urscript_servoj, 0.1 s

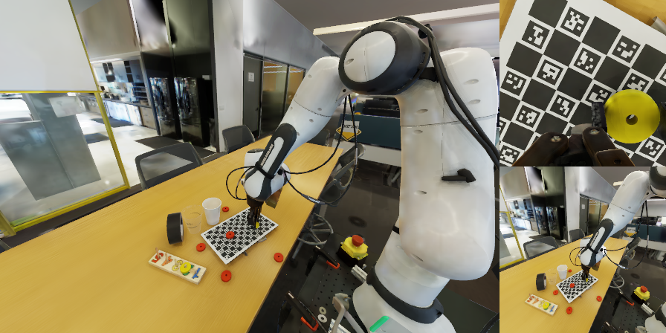R joints -4 19 2 -140 -3 156 -21, 471 -6 50, -6 0 -100, -37 93 2, 36. Camera 108 450 609, 60 -67 -43, -74 -68 3
servoj([-0.0641, 0.3242, 0.0400, -2.4373, -0.0495, 2.7222, -0.3696])
rq_move(144)

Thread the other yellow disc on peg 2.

servoj([0.0543, 0.2995, 0.0831, -2.4012, -0.0617, 2.6692, -0.2071])
rq_move(255)
